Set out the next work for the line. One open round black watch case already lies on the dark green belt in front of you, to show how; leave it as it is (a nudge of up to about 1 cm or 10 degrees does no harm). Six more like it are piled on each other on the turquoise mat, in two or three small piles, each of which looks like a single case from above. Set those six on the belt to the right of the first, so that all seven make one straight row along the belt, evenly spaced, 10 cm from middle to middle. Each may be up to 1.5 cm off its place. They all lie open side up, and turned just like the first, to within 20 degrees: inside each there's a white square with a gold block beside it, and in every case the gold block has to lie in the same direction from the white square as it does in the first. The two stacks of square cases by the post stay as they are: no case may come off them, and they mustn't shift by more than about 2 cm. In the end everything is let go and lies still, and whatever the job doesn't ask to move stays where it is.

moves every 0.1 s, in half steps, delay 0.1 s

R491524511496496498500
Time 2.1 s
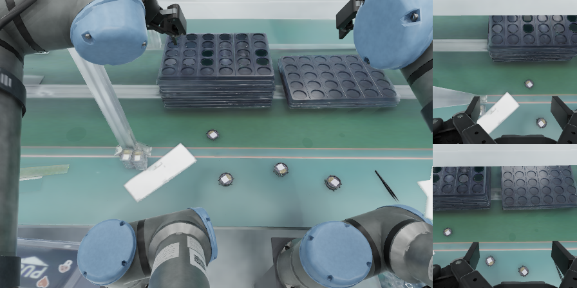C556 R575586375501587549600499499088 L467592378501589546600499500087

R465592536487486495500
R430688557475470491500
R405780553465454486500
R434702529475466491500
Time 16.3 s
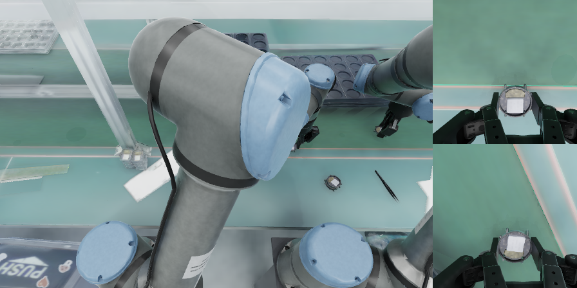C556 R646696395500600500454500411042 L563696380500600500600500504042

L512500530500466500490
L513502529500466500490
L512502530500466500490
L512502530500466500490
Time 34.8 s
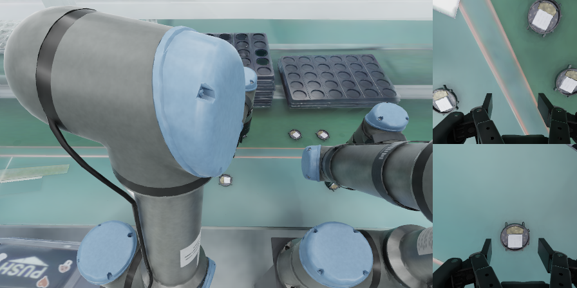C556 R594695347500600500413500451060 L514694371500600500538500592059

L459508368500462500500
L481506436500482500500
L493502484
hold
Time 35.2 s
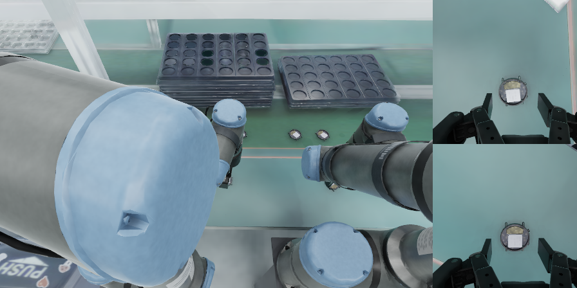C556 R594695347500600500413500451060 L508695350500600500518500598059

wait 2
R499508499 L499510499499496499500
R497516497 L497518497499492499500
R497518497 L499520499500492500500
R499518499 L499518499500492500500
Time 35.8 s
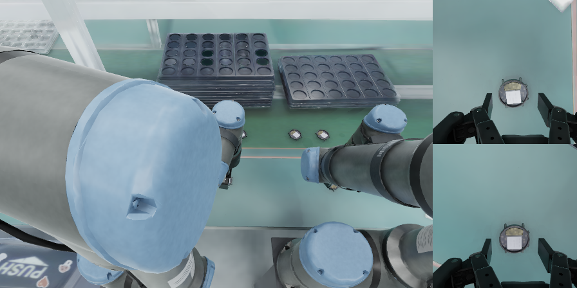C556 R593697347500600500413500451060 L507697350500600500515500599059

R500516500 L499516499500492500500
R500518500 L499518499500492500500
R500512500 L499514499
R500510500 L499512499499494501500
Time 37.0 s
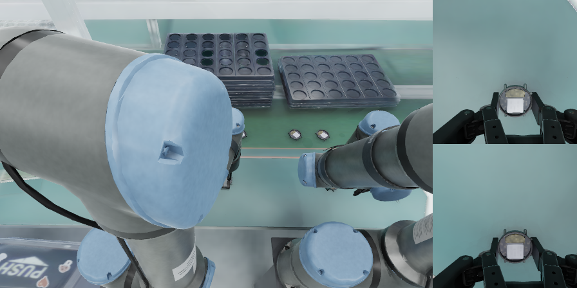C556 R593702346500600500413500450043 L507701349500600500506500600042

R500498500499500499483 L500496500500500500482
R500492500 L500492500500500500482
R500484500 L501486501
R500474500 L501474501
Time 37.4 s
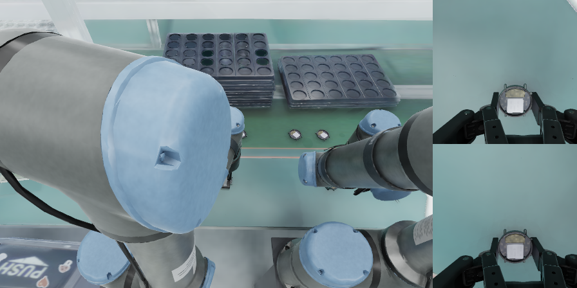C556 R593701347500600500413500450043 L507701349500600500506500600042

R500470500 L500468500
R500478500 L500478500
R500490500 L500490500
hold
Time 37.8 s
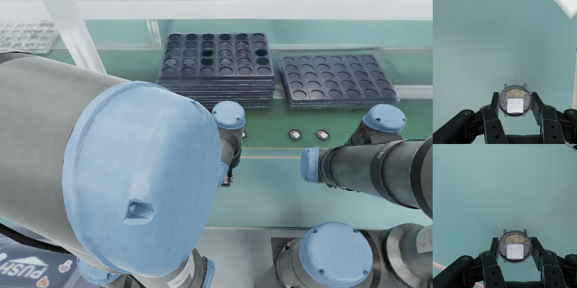C556 R593696347500600500413500450043 L507696349500600500506500600042

hold
R503500506500484500490 L504500504500504500490
R507500513500468500490 L508500512500508500490
R511500520500454500490 L515500519500512500490
R512500522500454500490 L518500522500512500490
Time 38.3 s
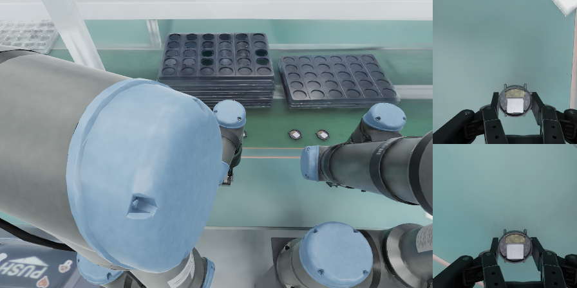C556 R594696348500600500420500440043 L508696351500600500509500600042

R513500523500454500490 L519500520499512501490
R513500523500456500490 L519500520499512501490
R515500525500454500490 L519500523499512501490
R515500525500454500490 L519502523500512500490
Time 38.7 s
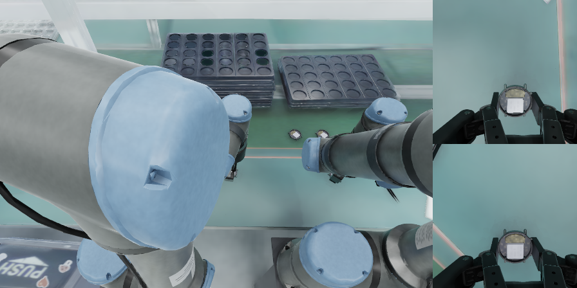C556 R596696352500600500440500420043 L511696355500600500516500599042

R516500523500454500490 L519502523500512500490
R513500523500456500490 L519502520500512500490
R513500523500454500490 L519500523500512500490
R513500523500454500490 L518500522500512500490
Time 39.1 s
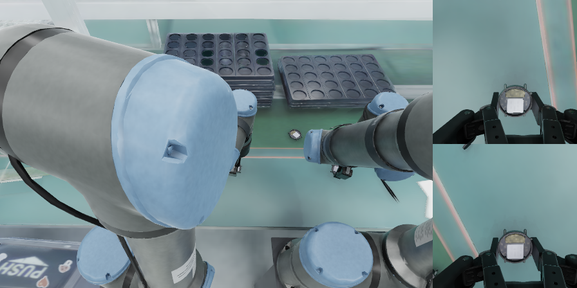C556 R599696356500600500466500406043 L515696359500600500523500597042

R515500525500454500490 L519500523500512500490
R513500523499456501490 L519500520500512500490
R513500523499454501490 L520500522497510500490
R515500522499454501490 L518500522497510500490
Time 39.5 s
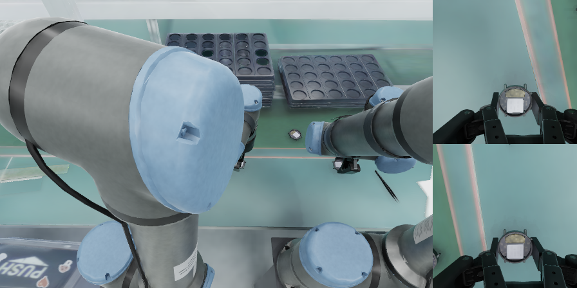C556 R601696361500600500494500400043 L518696363500600501530500595042

R515500522500454500490 L519502523500512500490
R513500523500456500490 L519502520500512500490
R513502523500456500490 L520502522500512500490
R513502523500454500490 L519500523499512501490
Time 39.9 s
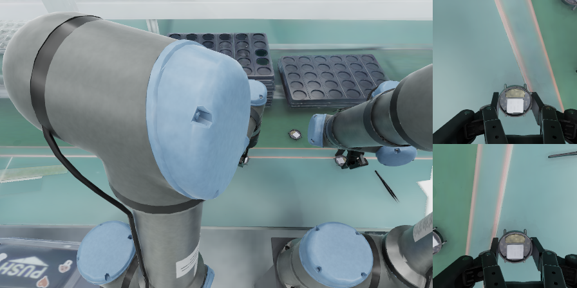C556 R604696365500600500522500402043 L522696367500600500537500593042

R515502522500454500490 L519502523500512500490
R513500523500454500490 L519500523500512500490
R515500522499456499490 L518500522500510500490
R513500523499454499490 L520500522500512500490
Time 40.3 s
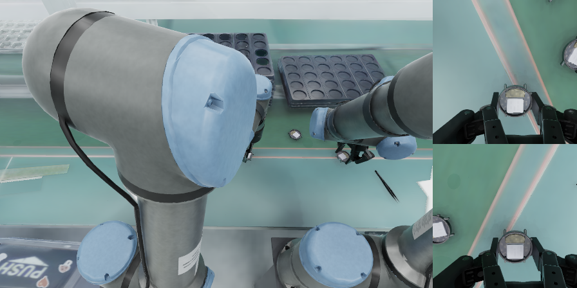C556 R606696370500600500549500413043 L525696371500600500544500590042

R515500522499454499490 L519502520500512500490
R513500523499454501490 L518502522500512500490
R515500522499456501490 L518500522499512501490
R513502523499456501490 L519500523499512501490
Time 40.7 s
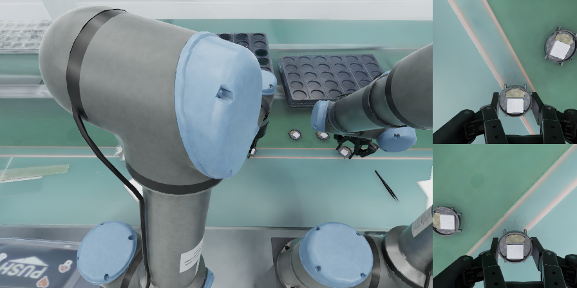C556 R609696374500600500572500430043 L528696375500600500550500587042

R515502522500454500490 L520502522499512501490
R512502522500454500490 L519502520500512500490
R513500520500454500490 L518502522500512500490
R513500523500456500490 L519500523500512500490
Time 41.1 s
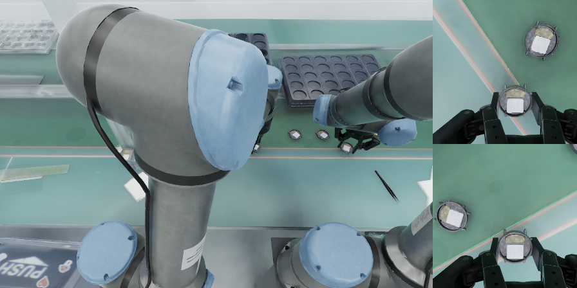C556 R611696378500600500588500453043 L532696379500600500556500583042

R515500522500454500490 L519502523500510500490
R513500523500454500490 L520502522500510500490
R513500523499454501490 L518502522500512500490
R513502523499456501490 L520500522499512501490
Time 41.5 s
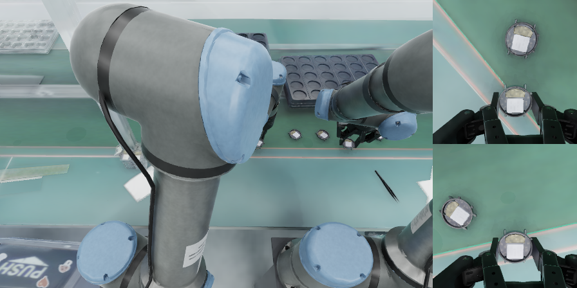C556 R613696382500600500598500480043 L535696384500600500562500579042

R515502522499456501490 L519500520499512501490
R513502520499454499490 L520502522499512501490
R513500523499454499490 L518502522500512500490
R513500523500454500490 L519502523500512500490
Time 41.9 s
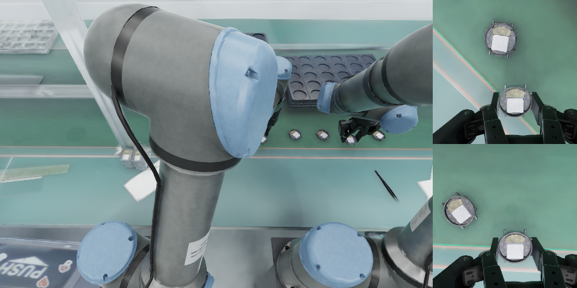C556 R616696387500600500600500509043 L539696388500600500567500574042

R513500523500454500490 L518500522500512500490
R515502522500454500490 L519502523500512500490
R515504522499454499490 L518502522500512500490
R513506523499456501490 L519504520500510500490
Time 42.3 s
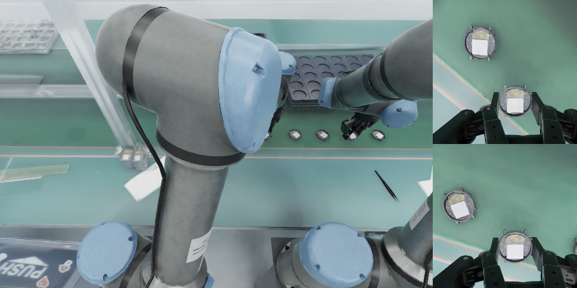C556 R618696391500600500593500537043 L542696392500600500573500569042

R513510520499456501490 L518510519499512501490
R512514519500456500490 L518514519499512501490
R508520512500470500490 L512522513499508501490
R505524509500486500490 L508526509
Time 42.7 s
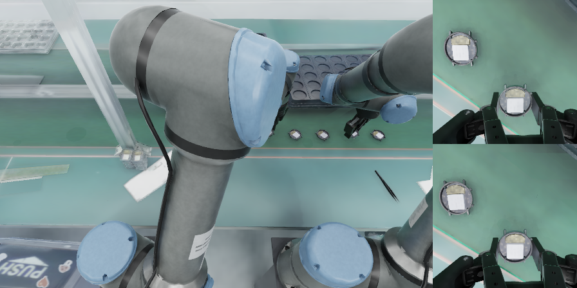C556 R620698395500600500580500561043 L545697396500600500577500563042

R503522503 L503524503
R501516501 L501518501
R500508500500500500518 L500510500500500500517
R500506500500500500518 L499508499500500500517
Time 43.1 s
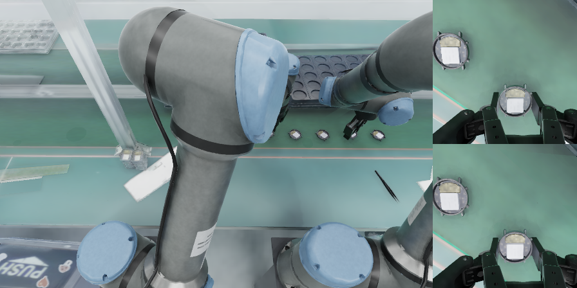C556 R621701396500600500578500563043 L546700396500600500578500563042

R500504497500500500518 L499504499500500500517
R500502497500500500509 L499502499500500500511
R500492497 L499492499
R500484497 L499484499
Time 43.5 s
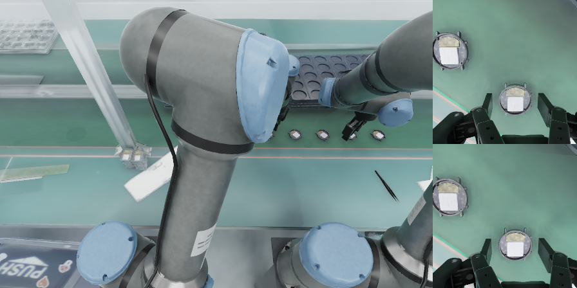C556 R621701396500600500578500563060 L546701396500600500578500563059

R500472497 L499474499
R500468500 L501468501
R501464501500500500527 L501464501500500500528
R501466501500500500527 L501462501500500500528
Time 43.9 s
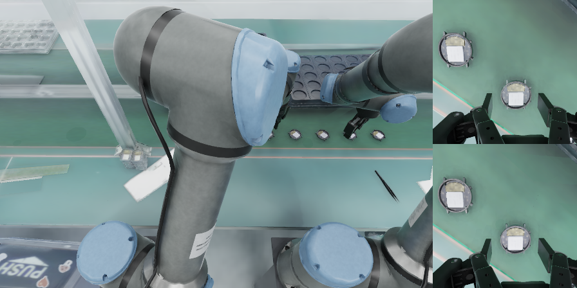C556 R621697395500600500578500563061 L546697396500600500578500563059

R501464501500500500526 L501464501500500500527
R500466500500500500514 L501464501500500500515
R500466500 L501466501
R500468500 L501466501
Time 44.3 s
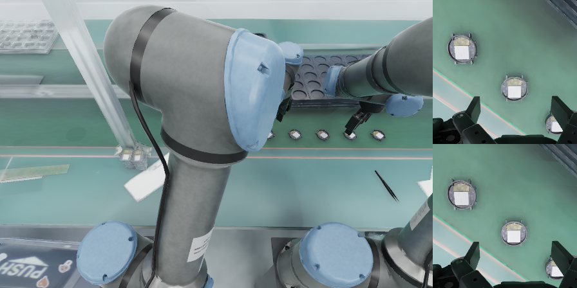C556 R621691395500600500578500563087 L546691396500600499578501563087

R501478501 L501478501
R501490501 L501488501
hold
hold
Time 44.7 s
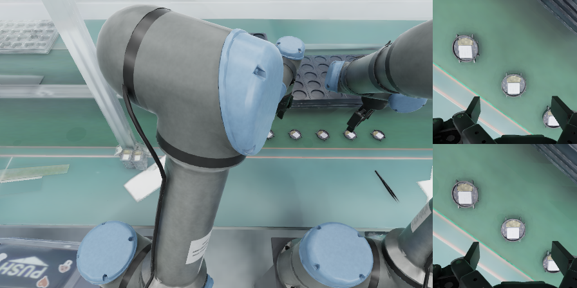C556 R621688396500600500578500563087 L546688396500600499578501563087

hold
hold
hold
hold
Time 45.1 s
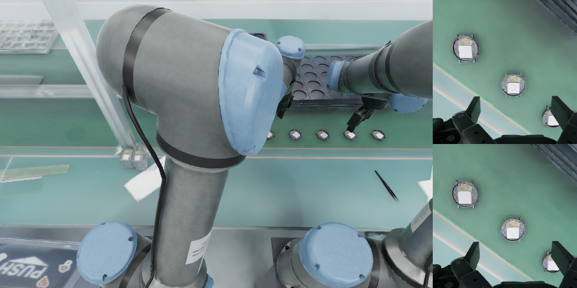C556 R621688396500600500578500563087 L546688396500600499578501563087

hold
hold
hold
hold
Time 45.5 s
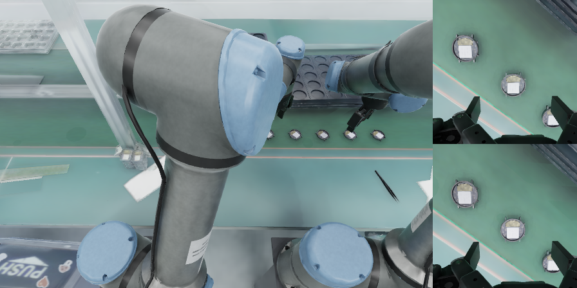C556 R621688396500600500578500563087 L546688396500600500578501563087

hold
hold
hold
hold
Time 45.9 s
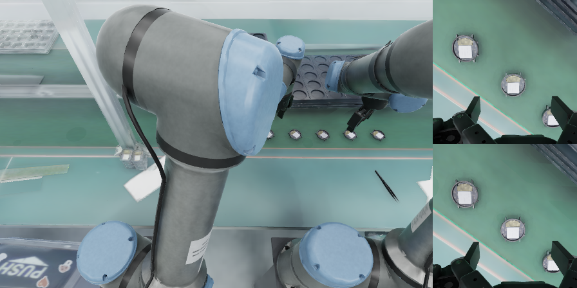C556 R621688396500600500578500563087 L546688396500600500578501563087

done
